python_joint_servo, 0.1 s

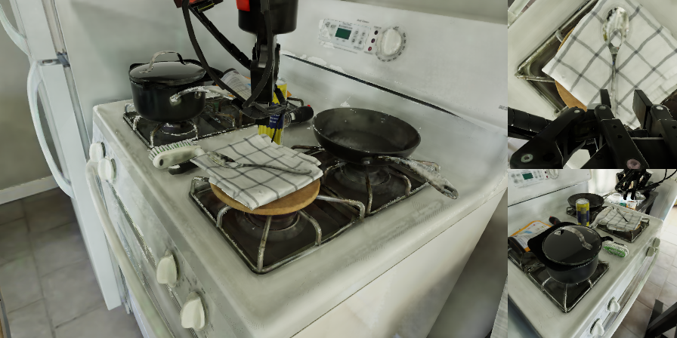R joints 16 -6 -19 -121 -4 116 44, 527 -31 162, 0 -2 -100, 71 71 -1, 30. Camera 228 -377 351, 54 65 -53, 79 -62 4
arm.servo_j([0.286, -0.098, -0.325, -2.110, -0.068, 2.033, 0.761])
arm.gripper.move(0.030)

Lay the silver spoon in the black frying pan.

arm.servo_j([0.285, -0.103, -0.328, -2.127, -0.057, 2.045, 0.753])
